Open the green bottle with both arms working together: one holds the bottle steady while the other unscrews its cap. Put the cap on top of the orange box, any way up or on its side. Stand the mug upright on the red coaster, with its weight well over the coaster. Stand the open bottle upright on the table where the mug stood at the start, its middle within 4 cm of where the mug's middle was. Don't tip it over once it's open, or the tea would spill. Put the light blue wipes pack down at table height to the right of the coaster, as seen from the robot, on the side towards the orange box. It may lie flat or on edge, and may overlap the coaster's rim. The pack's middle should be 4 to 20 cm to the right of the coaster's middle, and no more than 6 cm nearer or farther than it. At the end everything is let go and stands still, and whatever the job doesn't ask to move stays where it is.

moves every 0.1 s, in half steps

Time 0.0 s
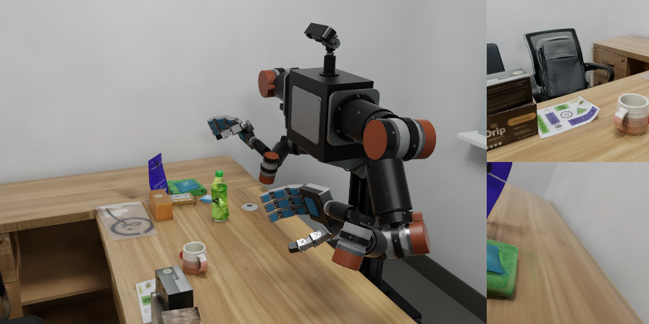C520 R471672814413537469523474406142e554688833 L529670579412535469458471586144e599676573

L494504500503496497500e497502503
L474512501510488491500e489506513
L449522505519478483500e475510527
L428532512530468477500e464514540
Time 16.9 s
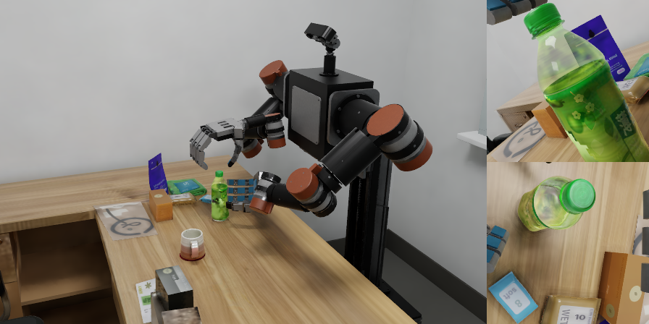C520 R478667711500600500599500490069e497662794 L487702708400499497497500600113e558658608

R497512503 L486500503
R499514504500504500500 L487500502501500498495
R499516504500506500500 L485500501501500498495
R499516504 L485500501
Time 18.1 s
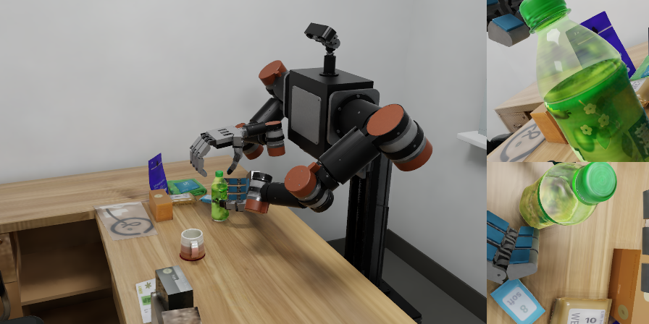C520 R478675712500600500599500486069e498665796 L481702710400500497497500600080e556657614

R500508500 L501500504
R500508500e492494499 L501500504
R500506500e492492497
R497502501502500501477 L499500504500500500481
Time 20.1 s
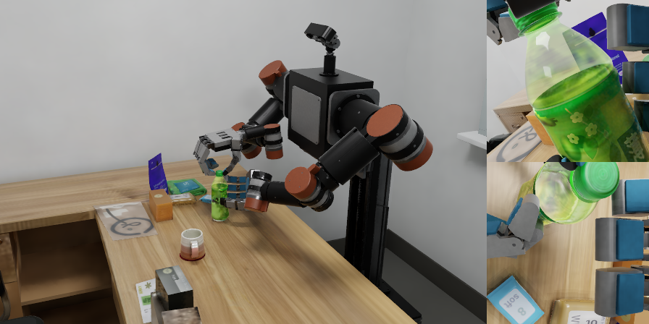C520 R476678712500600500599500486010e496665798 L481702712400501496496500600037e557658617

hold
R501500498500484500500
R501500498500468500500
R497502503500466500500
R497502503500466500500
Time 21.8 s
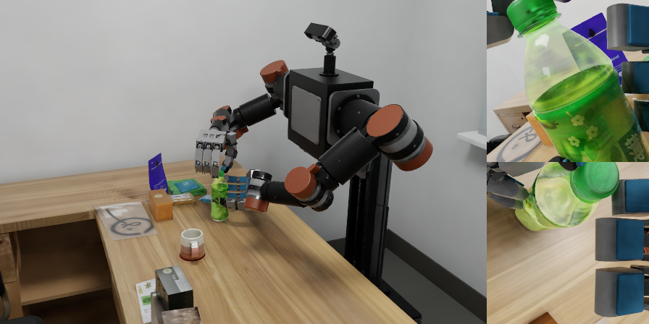C520 R478677711501600500560500580010e478654836 L481701712400500497497500600037e557658617

R496498501500466500500
R496498501499466502500
R497498501501466503500
R498496499502466501500
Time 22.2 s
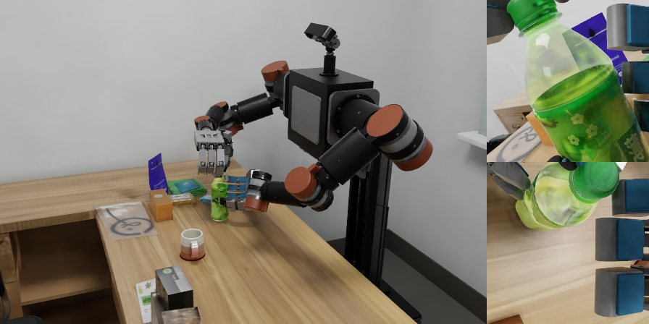C520 R478677711500600500536500593010e474648830 L481701712400500497497500600037e557658617

R498496499500466500500
R498496499500464500500
R498496499500464500500
R501498498500466500500e511490417
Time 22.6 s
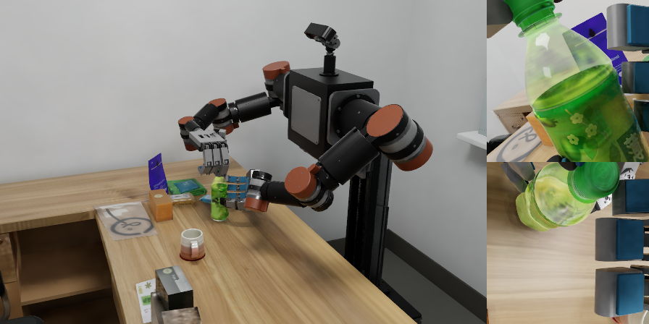C520 R478676712501600500508500600010e472642819 L481701712400500497497500600037e557658617

R501486498502482501500e510498448
R499474496
R498464499498512499500
R500458500500524500500
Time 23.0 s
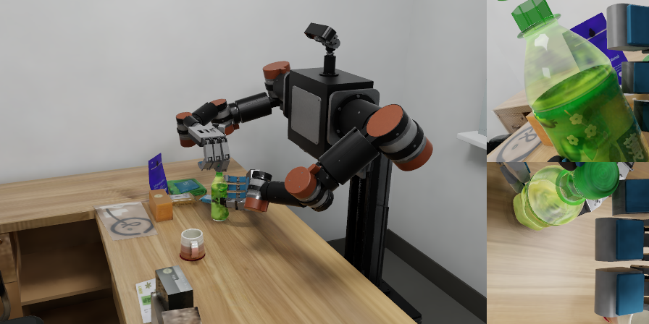C520 R478670711501600500510500599010e473641817 L481701712400500497497500600037e557658617

R499458502500530500500
R499460502499534502500e499514557
R501478504499520502500e504514531
R499494502
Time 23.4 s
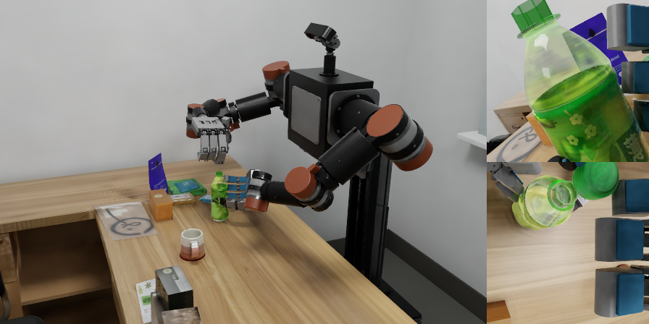C520 R478663711500600500528500596009e472643827 L481701712400500497497500600037e557658617

hold
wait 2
R481504495499504502500e501504496
R430512487497518508500e507514492
R374526484497534514500e513528488
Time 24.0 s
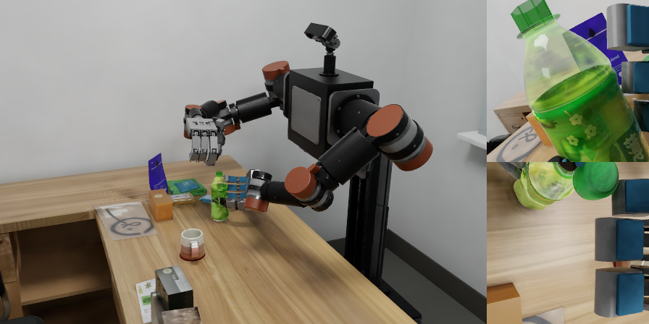C520 R467665709495600499538503593009e473645825 L481701712400500497497500600037e557658617

R332546494500544517500e519538482
R319570518503550514500e524542481
R329594542509550510500e525544484
R360608558515544505500e526540482
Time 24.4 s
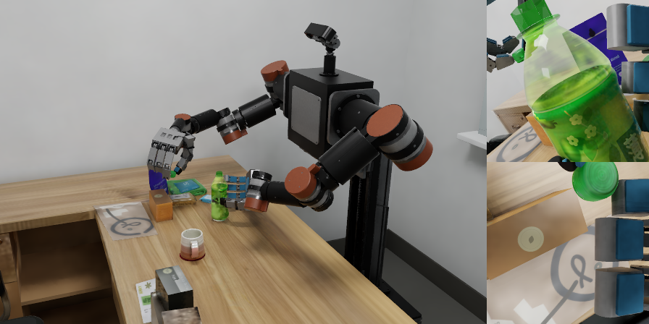C520 R429683716485599509568504573009e478653822 L481701712400500497497500600037e557658617

R405598557515534501500e523532485
R448568539509520499500e514520490
R484526514503506499500e506506496
R499504502
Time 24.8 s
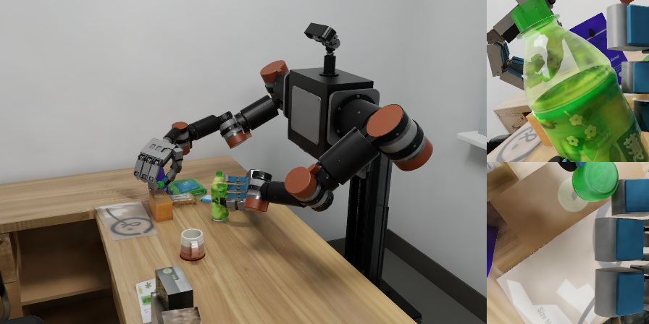C520 R419694722487598516577500564009e481658820 L481701712400500497497500600037e557658617

hold
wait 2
R500510500
R500518500
R502522501
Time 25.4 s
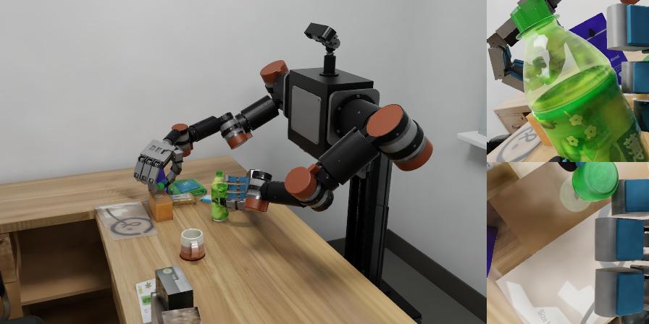C520 R419697722486598516577500564009e481659819 L481701712400500497497500600037e557658617

R500522500
R501522498
R503522499
R502516501
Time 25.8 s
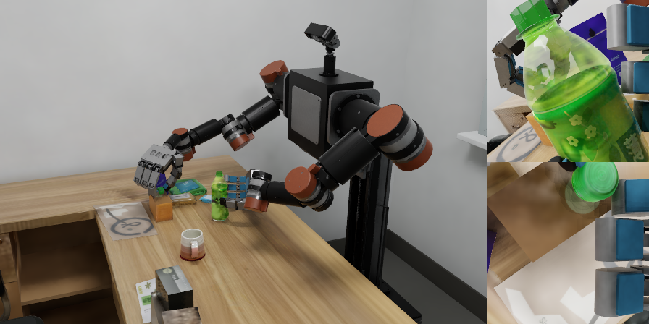C520 R419701722486598516577500564009e483660818 L481701712400500497497500600037e557658617

R500512500
R500506500503500499532
R503500499503500499532
R500494506500500500530
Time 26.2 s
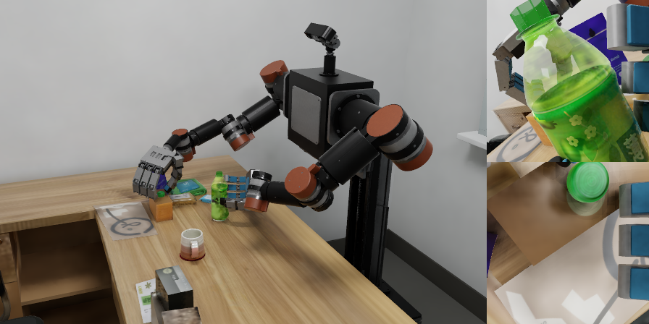C520 R419702722487598517577499564041e483660817 L481701712400500497497500600037e557658617

R501492515500500500518
R500480511500500500530
R501468504499500502523
R501448503499500502509
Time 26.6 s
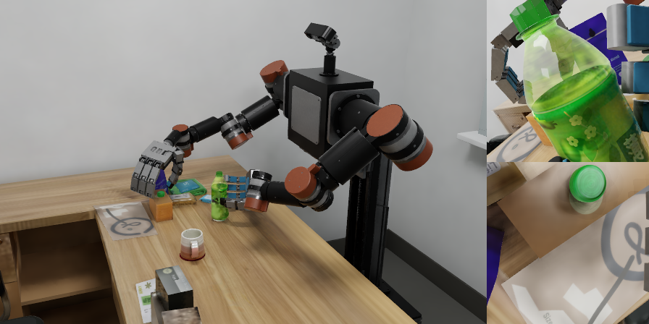C520 R420696724487598516577499564073e481659822 L481701712400500497497500600037e557658617

R503432503
R529430513499486504500
R556432522497470508500
R555448524495466509500
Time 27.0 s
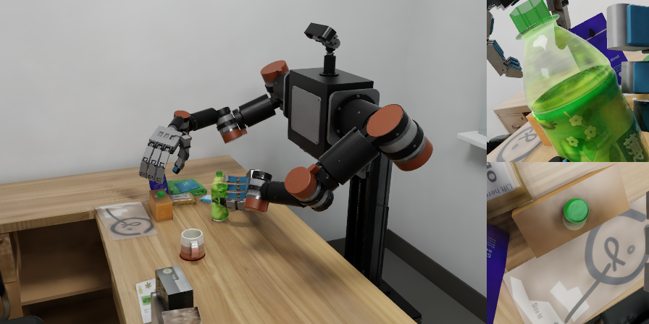C520 R428681727482598512566503575074e477654830 L481701712400500497497500600037e557658617

R553456524495464509500
R529478513497482503500
R501496503
hold
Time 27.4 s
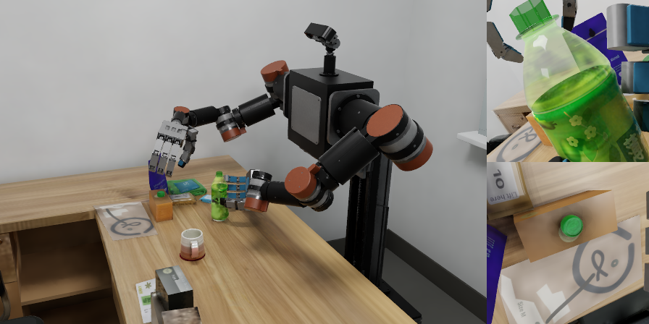C520 R433677729478597508557506582074e477653833 L481701712400500497497500600037e557658617

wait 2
L500484500
L500468500
L508454477499514502500
L516448457499528502500
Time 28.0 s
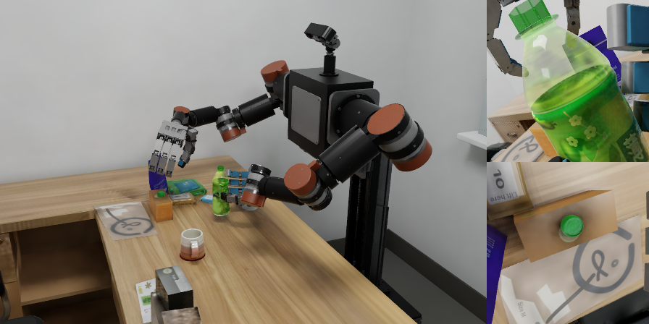C520 R433677729478597508557506582074e477653833 L482695711400500502502500600037e555655613

L518444432500516500500
L524440415
L526444410
L526442410
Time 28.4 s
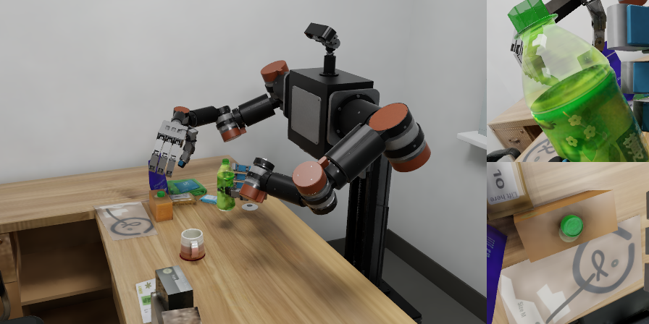C520 R433677729478597508557506582074e477653833 L488681692400501509509500600037e557648592

L526442410
L528440412
L528442412
L528440412e542478432
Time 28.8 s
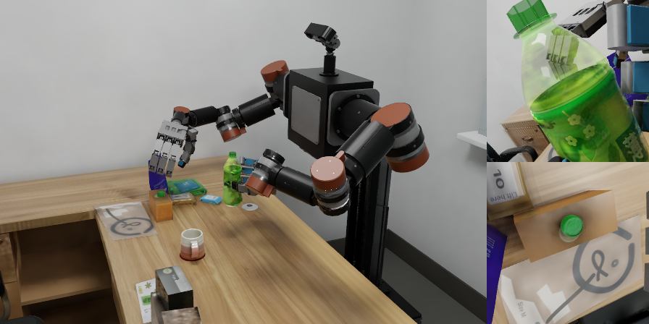C520 R433677729478597508557506582074e477653833 L495668673400501509509500600037e563641575

L523450423e538488448
L521456435
L510476465
L501496492
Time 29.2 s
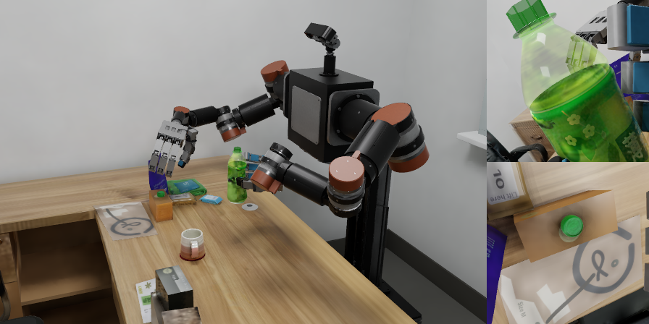C520 R433677729478597508557506582074e477653833 L498661663400500509509500600037e569638567

hold
hold
L497504497e500498500
L488514487498500499500e500498500
L476530472497502497500e500500500
